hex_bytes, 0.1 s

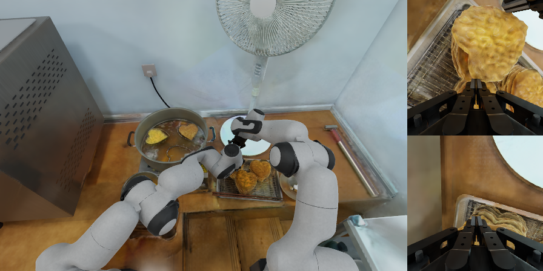R 150 1060 739, -39 91 -13, 91 40 9, 2. L 164 1058 601, 18 95 24, 82 -28 51, 1. Camera 1201, -2 77 63, 100 3 0

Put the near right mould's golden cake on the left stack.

82C7FC7F5800800800FFA7BC7E97E67F47F47FAFEA
